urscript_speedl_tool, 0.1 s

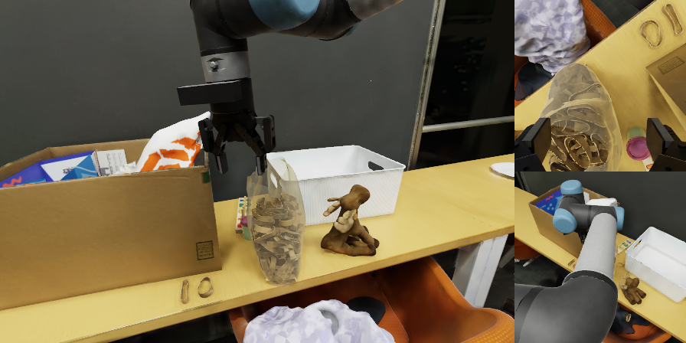R -35 153 446, 8 100 5, -93 5 36, 69. Camera 420, -1 34 94, 100 4 0

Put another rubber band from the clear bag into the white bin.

speedl(in_tool([-0.027, -0.008, 0.060, -0.04, 0.03, 0.25]), a=5)
rq_move(48)
